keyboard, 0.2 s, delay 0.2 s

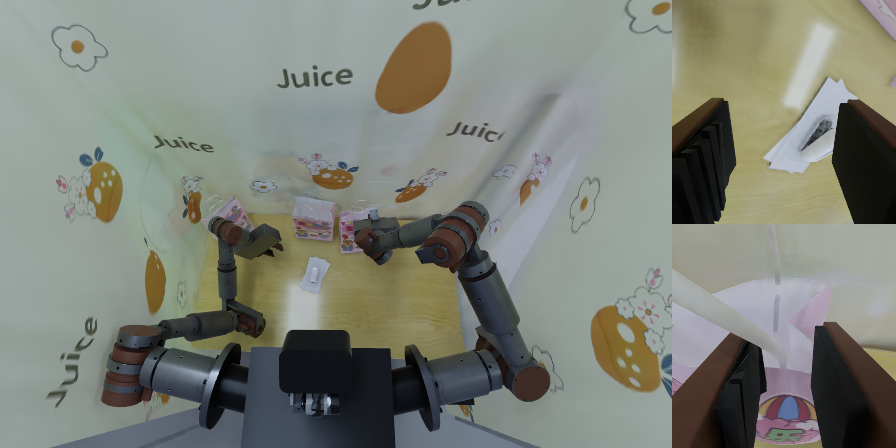R 140 1076 490, 1 70 72, 99 -8 7, 18. L -215 1191 411, 48 88 2, 81 -46 36, 37. Camera 1309, 1 92 40, 100 -1 0

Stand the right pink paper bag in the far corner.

R> x16 L> x2
